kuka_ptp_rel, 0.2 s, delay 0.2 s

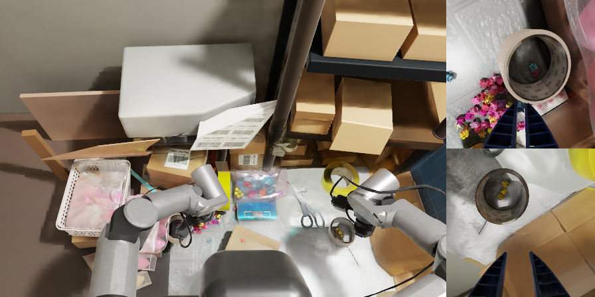R joints -59 -80 74 -93 107 -72 68, 344 -458 133, -2 -27 -96, 83 -54 13, 30. L joints -80 21 -94 -58 -102 -72 54, 416 106 50, 4 26 -96, 40 88 25, 9. Camera 0 25 1307, 47 -2 -88, -2 -100 2

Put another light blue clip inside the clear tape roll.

R: GRIP(30.1)
L: PTP_REL {A1 0.17, A2 2.86, A3 0.57, A4 -5.04, A5 -0.92, A6 -0.85, A7 -14.11}
L: GRIP(0.0)
